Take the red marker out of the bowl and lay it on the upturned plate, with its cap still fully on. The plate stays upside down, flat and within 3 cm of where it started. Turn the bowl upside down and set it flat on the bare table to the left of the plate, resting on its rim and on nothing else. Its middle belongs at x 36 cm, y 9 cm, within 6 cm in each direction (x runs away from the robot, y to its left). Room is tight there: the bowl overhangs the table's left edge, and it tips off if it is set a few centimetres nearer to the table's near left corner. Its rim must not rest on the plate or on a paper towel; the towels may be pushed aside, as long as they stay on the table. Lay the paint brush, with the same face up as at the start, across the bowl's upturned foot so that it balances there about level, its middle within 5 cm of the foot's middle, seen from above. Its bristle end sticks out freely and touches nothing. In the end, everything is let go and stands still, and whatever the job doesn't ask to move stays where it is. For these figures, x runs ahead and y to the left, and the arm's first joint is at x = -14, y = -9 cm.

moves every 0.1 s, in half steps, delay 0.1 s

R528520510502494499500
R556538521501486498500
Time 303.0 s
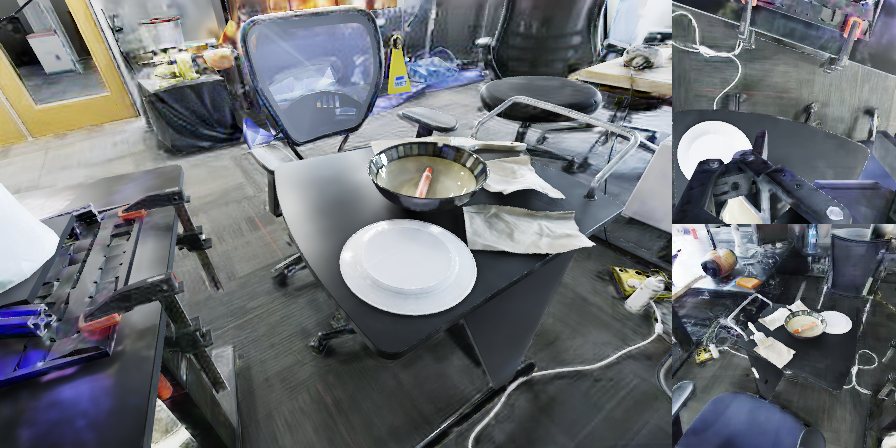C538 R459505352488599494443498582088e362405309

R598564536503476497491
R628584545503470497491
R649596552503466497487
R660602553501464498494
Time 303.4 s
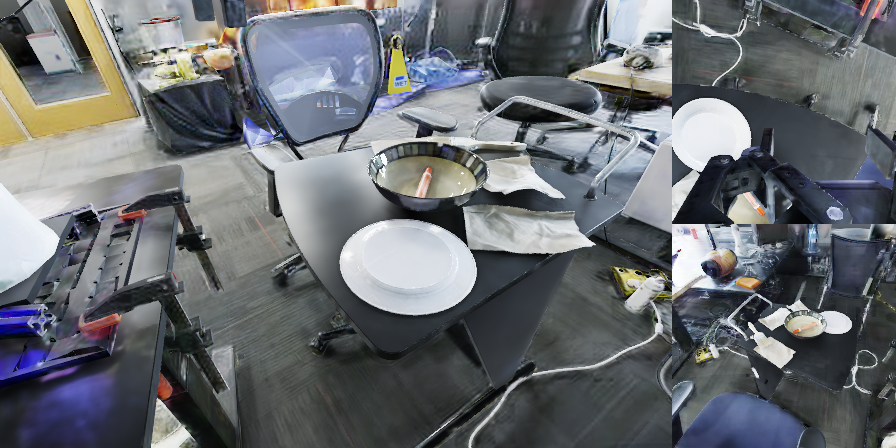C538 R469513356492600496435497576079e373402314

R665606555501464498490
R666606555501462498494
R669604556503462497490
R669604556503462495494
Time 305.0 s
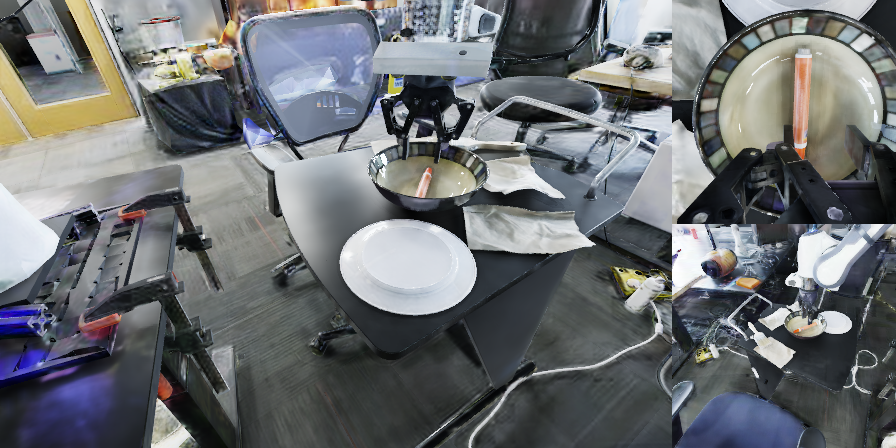C538 R531566377498600497406499534048e446427346

R515492510505498496500
R513494509505498496500
R511496507
R507498502
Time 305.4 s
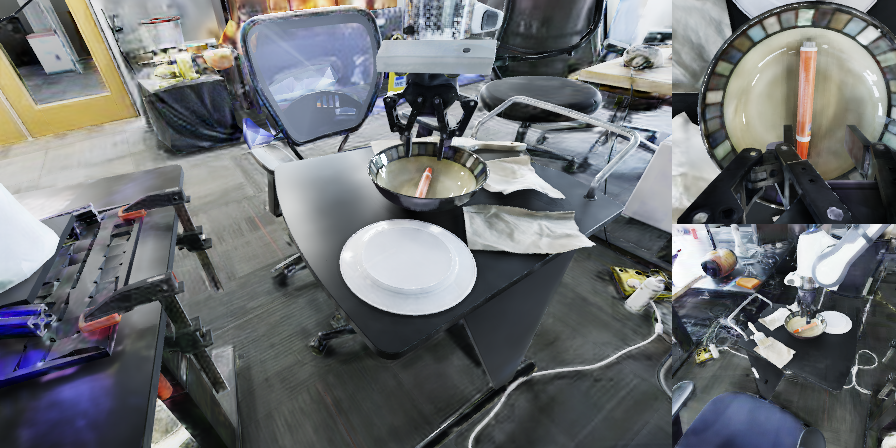C538 R532566378499600499406500534048e446427345

hold
hold
hold
hold
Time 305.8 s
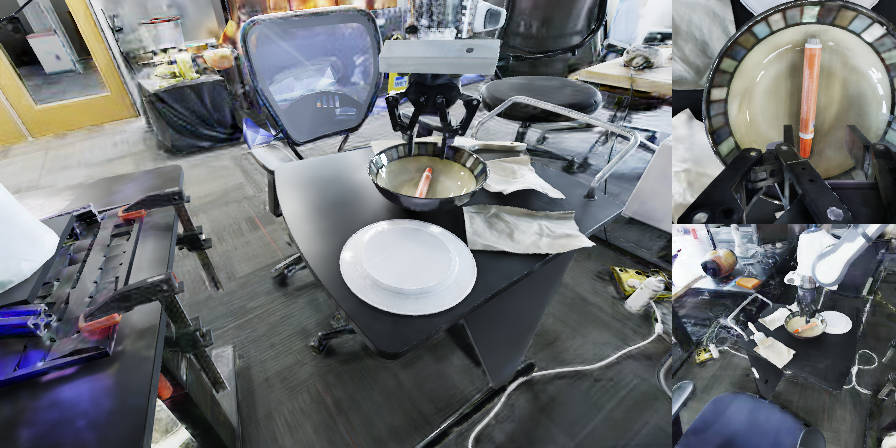C538 R533565379500600500406500533048e446428345

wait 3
R499528490500502500500
R498556480500506500500
R498574478
R496580480
R497566488
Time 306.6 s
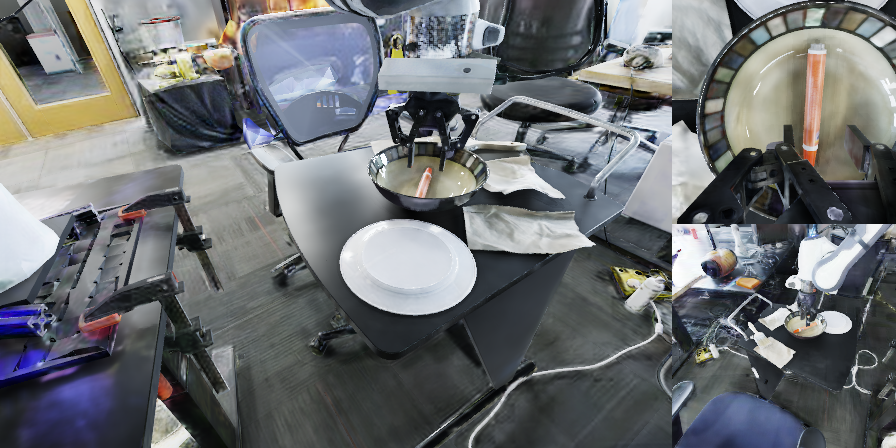C538 R533572377500600500406500535048e449430345

R499550496
R502530501
R505520503
R507510504500500500492
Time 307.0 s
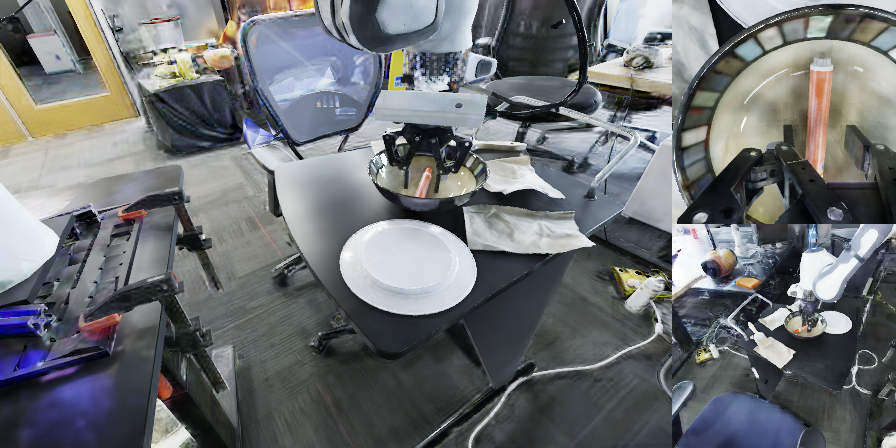C538 R532580375500600500407500535048e452435346

R507504502500500500492
R505502503500500500488
R505502503500500500494
R504502501500500500489
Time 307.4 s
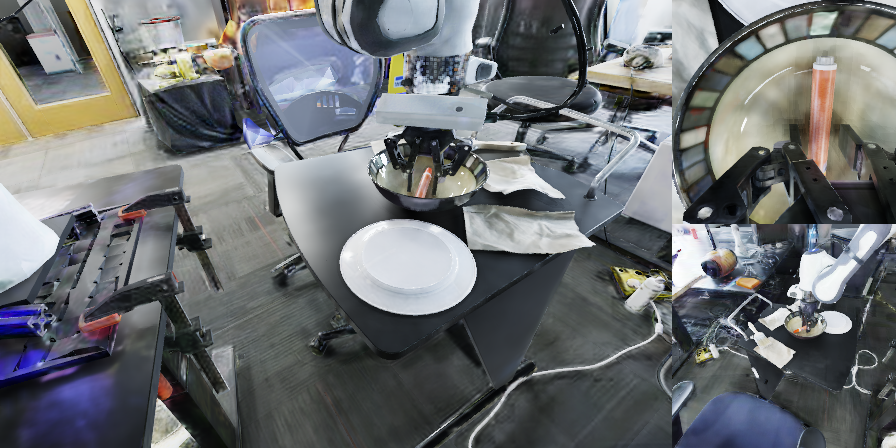C538 R532581375500600500407500535037e452435346

R502502501500500500493
R502502501500500500468
R502500499500500500473
R500500500500500500475
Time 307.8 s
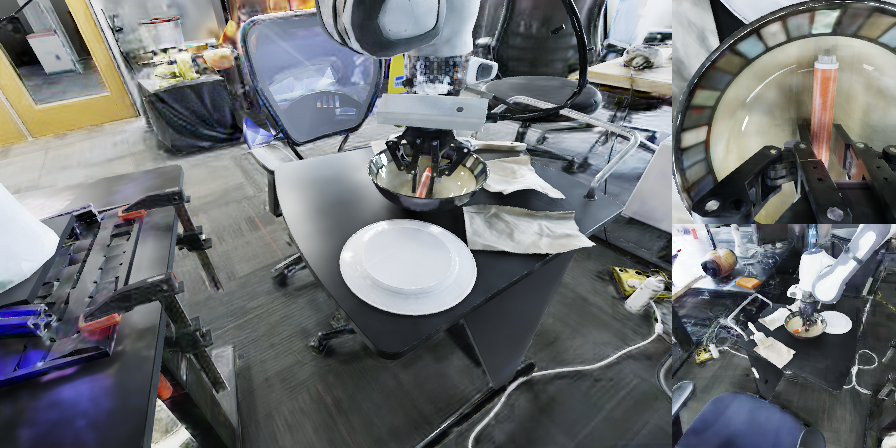C538 R532581376500600500406500535021e452436346

R500500500500500500484
R500464500500500500484
R500428500500500500484
R496378495500502500490
R488336489499504502490
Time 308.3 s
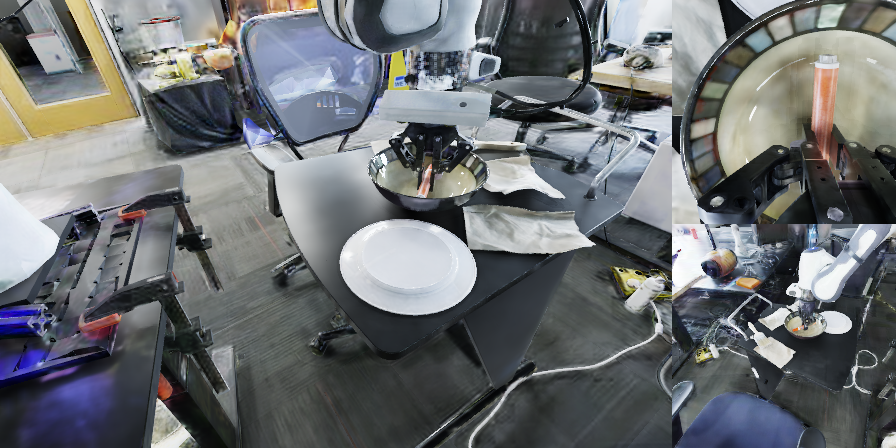C538 R534578376501600501407501535016e451434346

R464344442499524504490
R442370394497544505490
R418420349498562507490
R405460326498570507490
